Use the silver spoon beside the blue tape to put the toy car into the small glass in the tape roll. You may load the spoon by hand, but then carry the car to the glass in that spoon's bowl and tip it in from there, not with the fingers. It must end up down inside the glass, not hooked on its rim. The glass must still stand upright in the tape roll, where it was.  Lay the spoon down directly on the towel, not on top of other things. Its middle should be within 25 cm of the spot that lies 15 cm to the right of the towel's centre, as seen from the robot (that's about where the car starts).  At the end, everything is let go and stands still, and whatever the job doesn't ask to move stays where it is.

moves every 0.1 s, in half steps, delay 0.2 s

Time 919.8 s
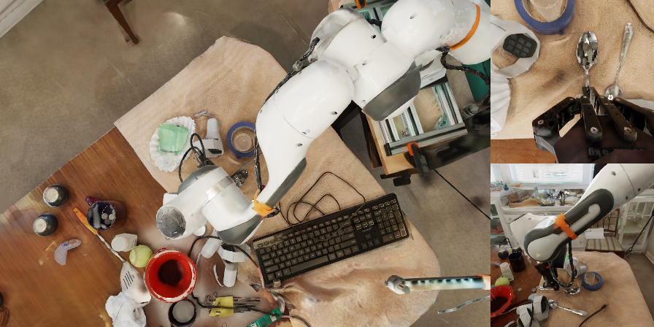C583 R484775260518597517568500427010e557661318

R562408518470462515490
R563438524475456510490
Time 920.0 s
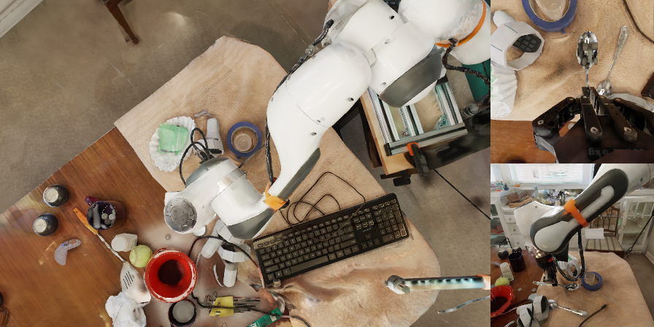C583 R485766259511599510572499431010e561651322

R559462527481452507490
R557478527485448507490
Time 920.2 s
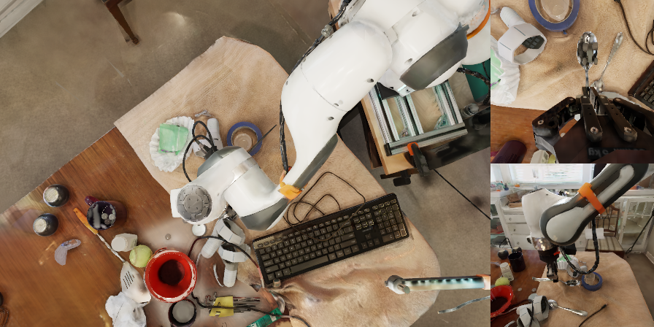C583 R488759259506600504579498438010e566642326

R551486524485446507490
R548486522487446506490
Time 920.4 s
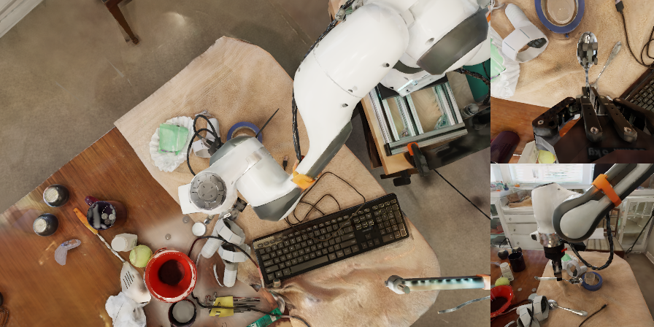C583 R492757261503600501585498448010e570637330

R546484523487446506490
R546480521485446509490
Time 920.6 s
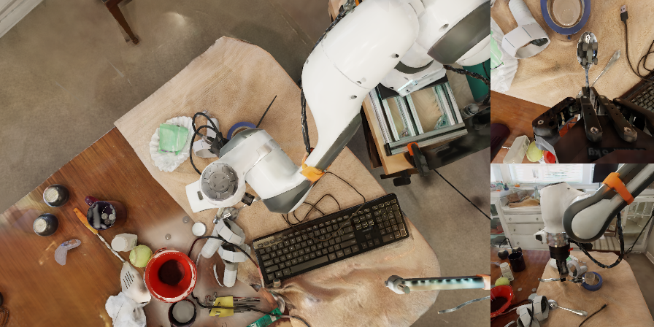C583 R495756263501600498591498459010e573634333

R544478519485446509490
R546478519485446509490
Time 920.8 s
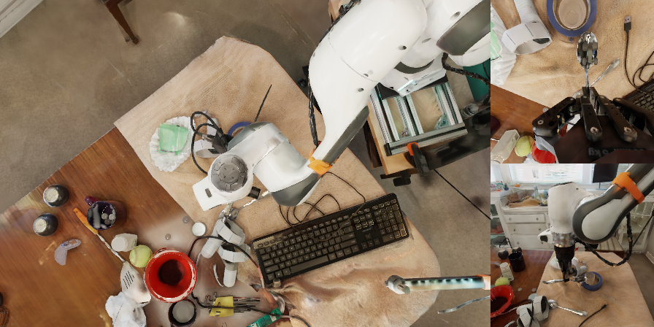C583 R498756265500600496596499471010e575631335

R543478517485446509490
R532480511489460506490
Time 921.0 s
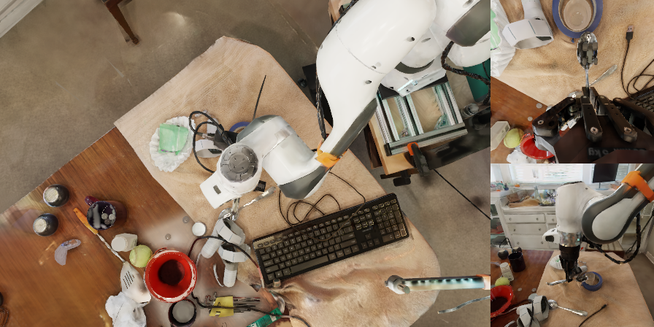C583 R501756267498600492599500484010e578628338

R528482510489460506490
R525484506489460506490
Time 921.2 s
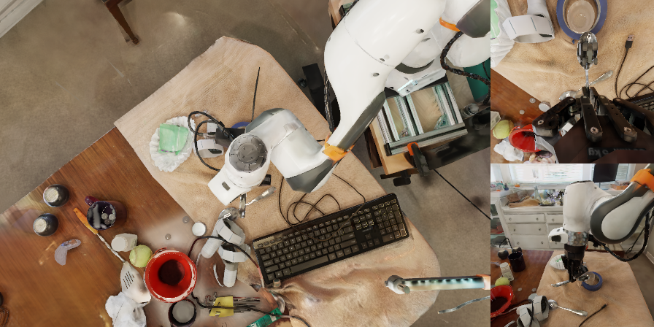C583 R503755269498599489600502496010e580626340

R518486501490466504490
R516490501490472502490
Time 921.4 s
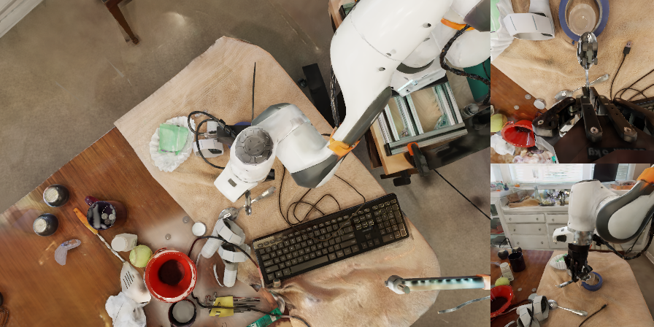C583 R505754270497599487600503505010e582625342

R512494498490478502490
R510496498488480500490
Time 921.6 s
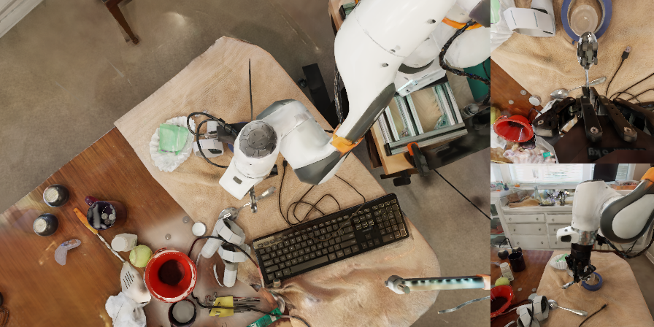C583 R507754271498599486599504512010e583624343

R510498498488482500490
R510498498488482498490
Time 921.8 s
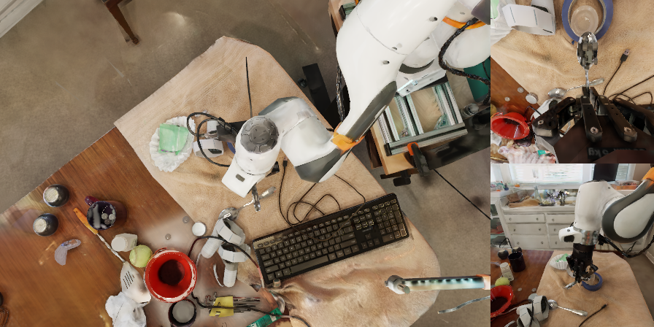C583 R508755272498599484598504517010e584624343

R505494495490486500490
R500490490492490501490
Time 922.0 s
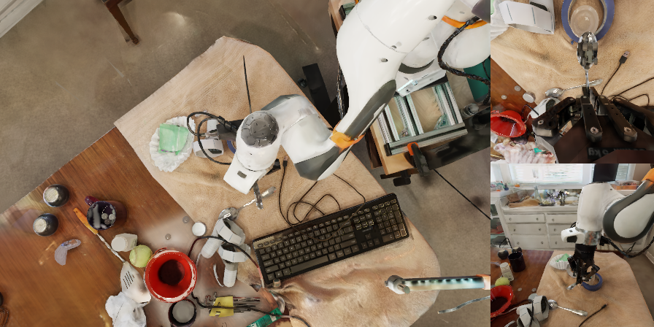C583 R509756273499598482598504520010e584623344

R498488486494492501490
R499486484494494501490
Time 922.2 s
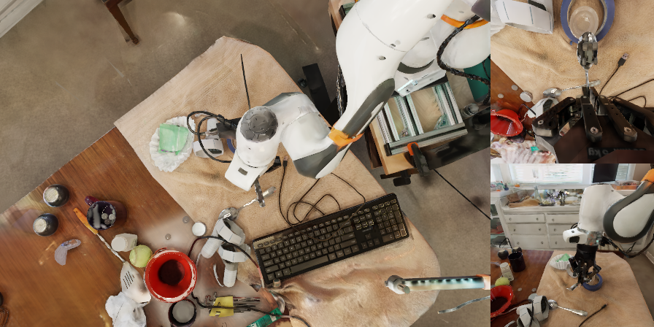C583 R510757274500598480597504522010e584623344

R499486484496494501490
R497486484496494501490
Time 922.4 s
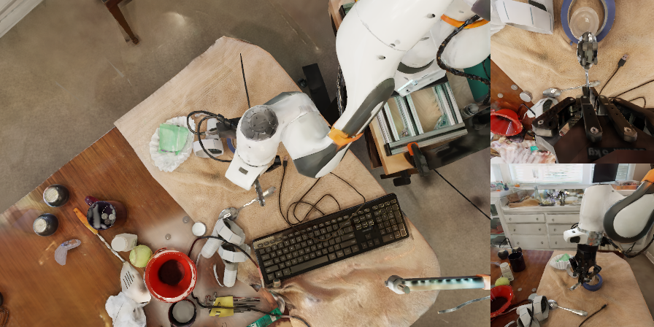C583 R510757274500598480597504523010e584623345

R496488487
R496490490
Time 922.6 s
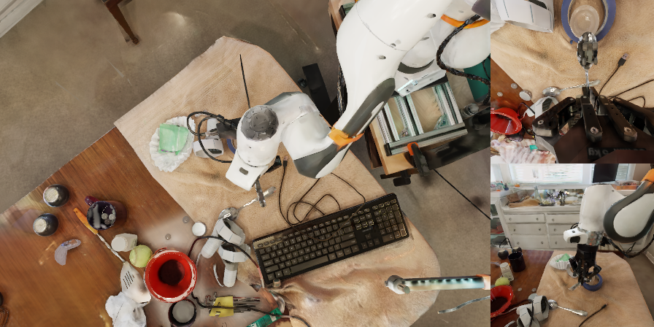C583 R510756273500598480597505524010e584623345

R495494493
R495498495
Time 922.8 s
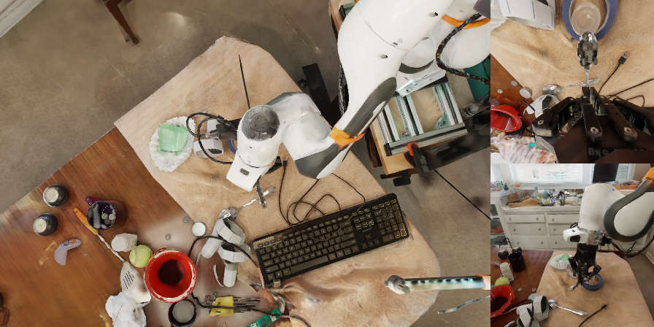C583 R510755273500598479597505525010e584623345

R497500496
hold
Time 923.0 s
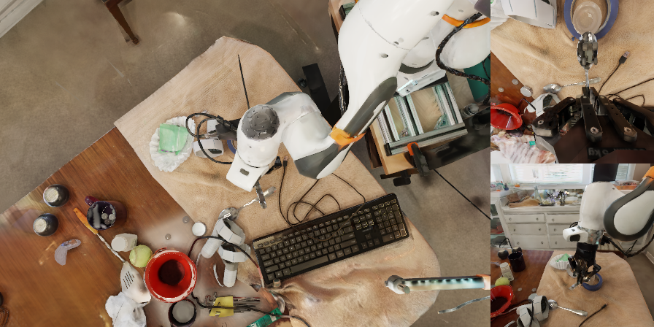C583 R510755272500598478597506525010e585623345

hold
R502504500
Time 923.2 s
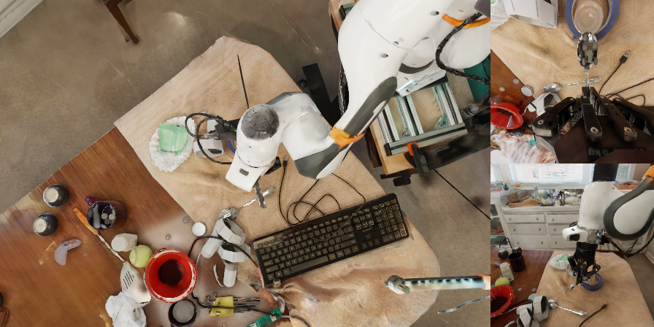C583 R510754272500598478597506525010e585623345

R502504500
R502504500
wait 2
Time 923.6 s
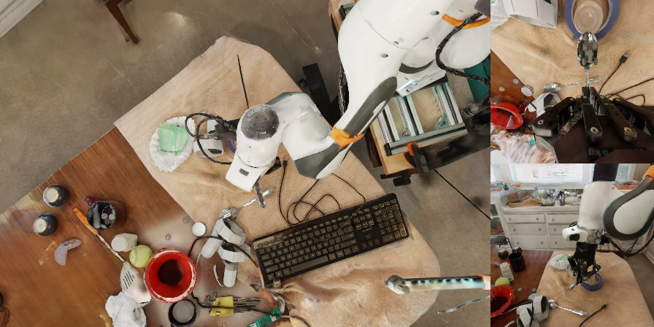C583 R510754272500598478597506525010e585623345

hold
hold
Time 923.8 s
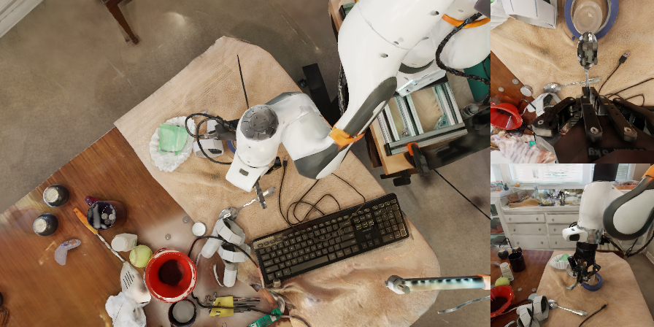C583 R510755272500598478597505526010e585623345

hold
hold
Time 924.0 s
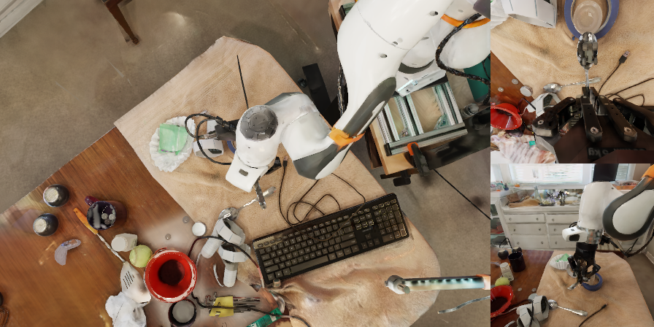C583 R510755272501598478597505526010e584623345

hold
hold
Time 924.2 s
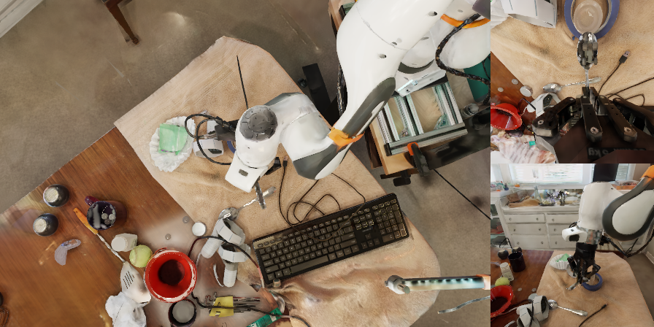C583 R510755272501598478597505525010e584623345

R498498502492502499490
R497494505485502496490
R494488511477500494490
R493484519473500494490
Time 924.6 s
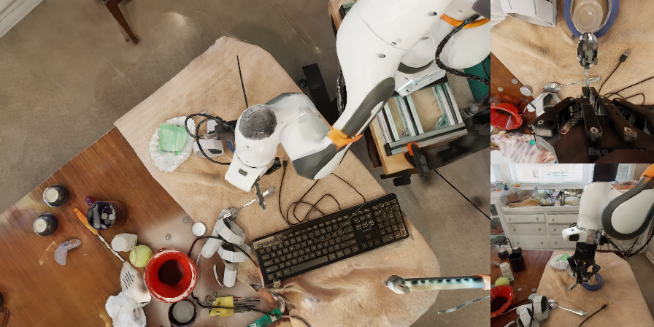C583 R510755272502597476597504525010e584623345

R494480527470500493490
R499476531468500493490
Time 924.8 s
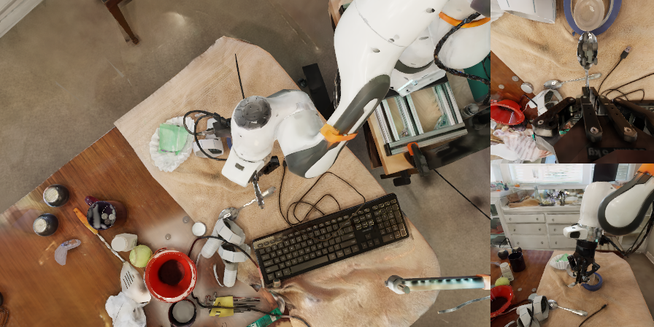C583 R509754271504595470597504524010e584623346

R504472534468498493490
R504470536468498493490
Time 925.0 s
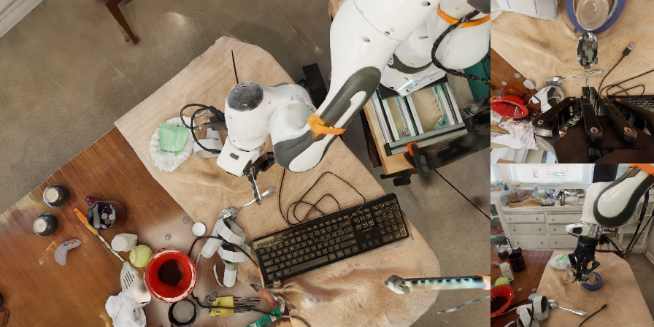C583 R508753272506592461597503523010e583623348

R506470537468498493490
R504472536470500493490
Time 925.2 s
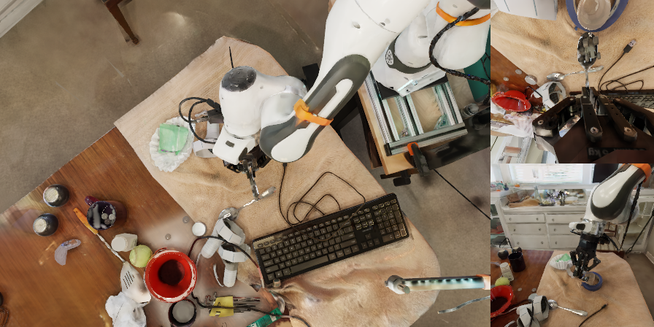C583 R507751274509588453597503523010e583623350

R506478534475500494490
R505482530479500495490
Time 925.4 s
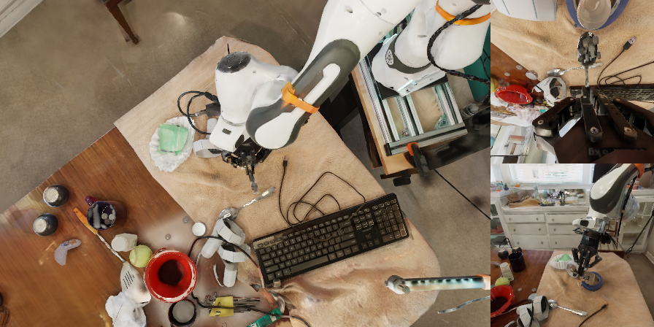C583 R506749276511582445597502523010e583623352

R506486523486500498490
R507490517492500499490
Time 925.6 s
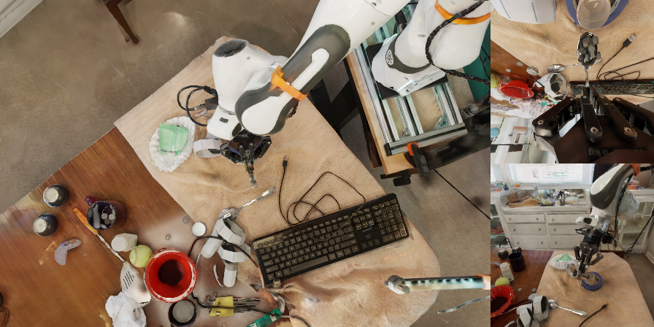C583 R506748278513578438597502523010e583623353

R508496513
R510498511
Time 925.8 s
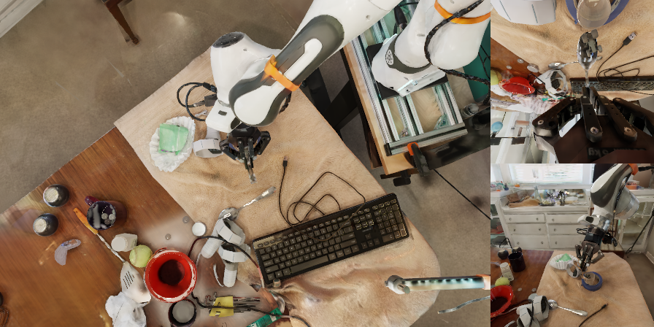C583 R506747279513575435597502522010e582623354

R510498511
R510500511
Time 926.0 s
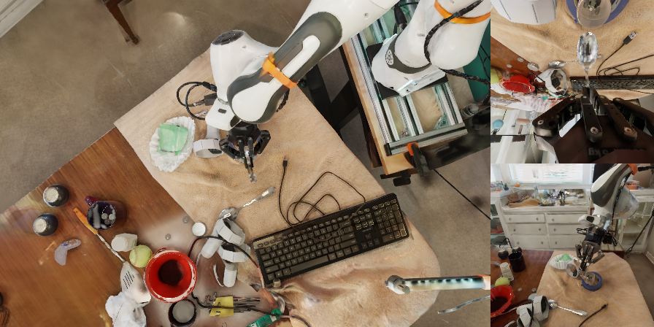C583 R506746279514574434597502523010e582623354

R508500511
R508500511
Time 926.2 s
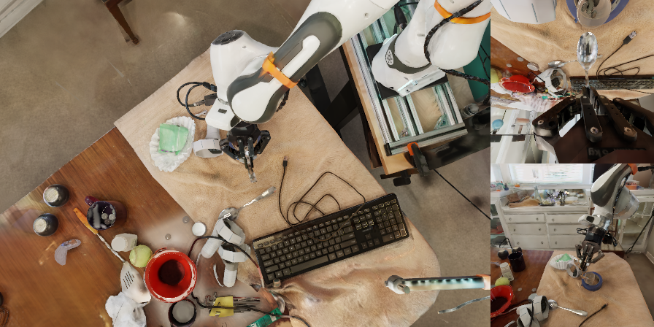C583 R506746279514574434597502523010e582623354

R508500509
R505500507
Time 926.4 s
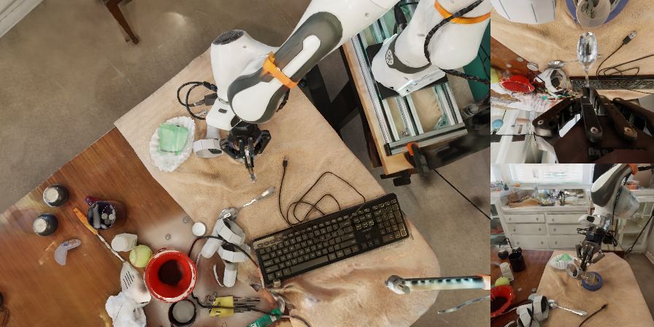C583 R506746279514574434597502523010e583622354

R503500504
hold
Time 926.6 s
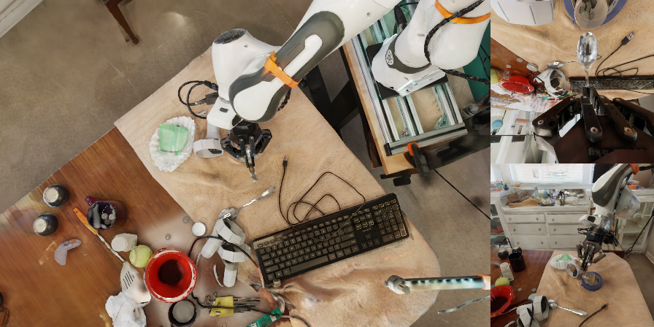C583 R507746280514574434597502523010e583622354

hold
hold
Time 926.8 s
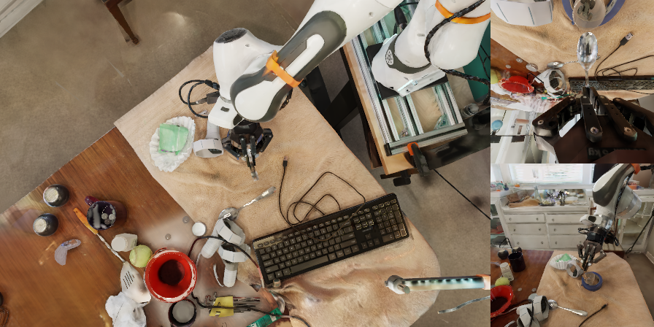C583 R507746280513574435597502523010e584622354

hold
R492492491511510502490
R487482482521522505490
R481486473531532503490
R484492466536536498490
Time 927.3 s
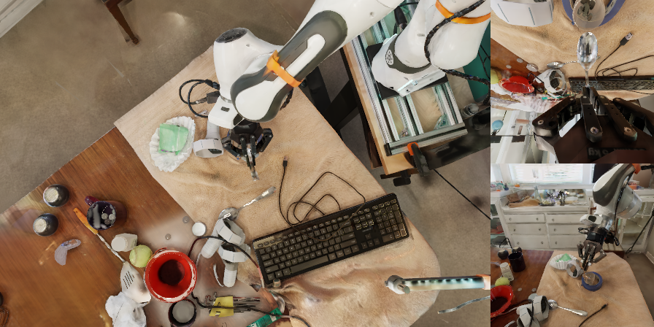C583 R506746280512575435598502521010e585622354

R486504464537540494490
R480516465537542492490
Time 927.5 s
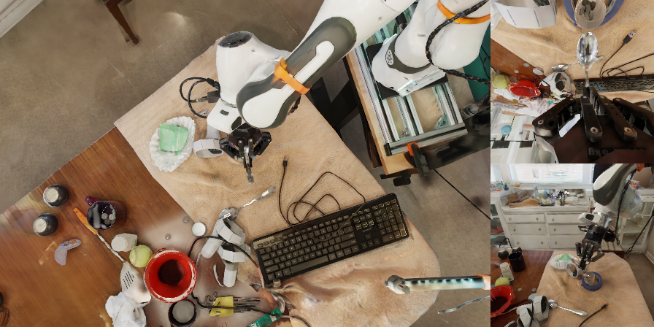C583 R505745279507579439599501513010e586621353

R472524466535544490490
R465528463533544488490
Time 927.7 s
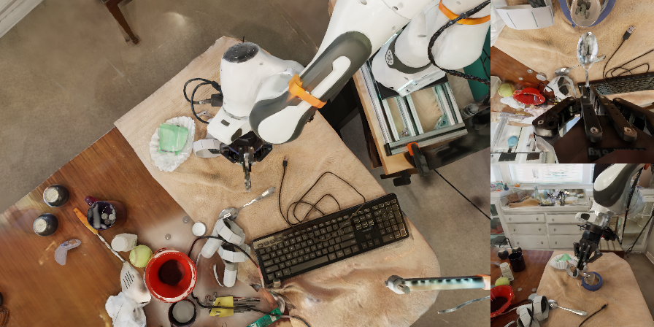C583 R504744276504584447600499505010e588621351

R459532458531544489490
R452536455529544489490
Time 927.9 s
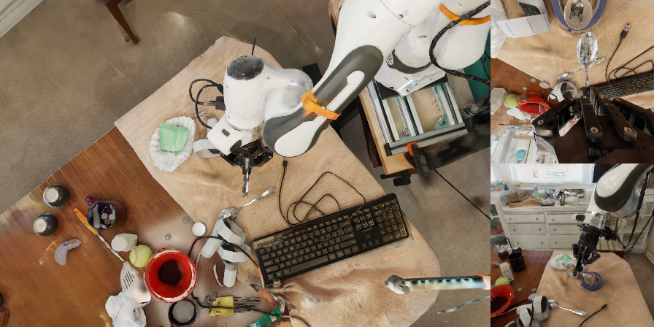C583 R504745275501589455600496494010e588621350

R449538452529544489490
R449540450529544489490
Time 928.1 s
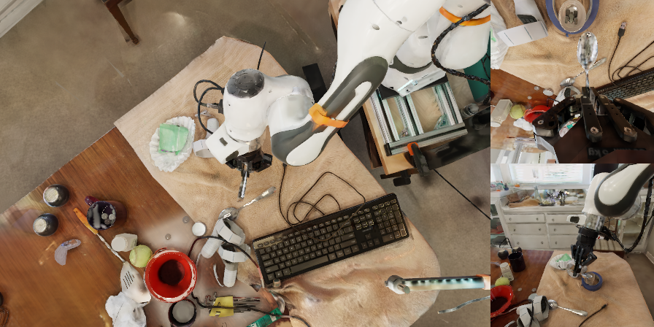C583 R503747273500593462598494484010e586622348

R453540449529544489490
R455538449531544489490
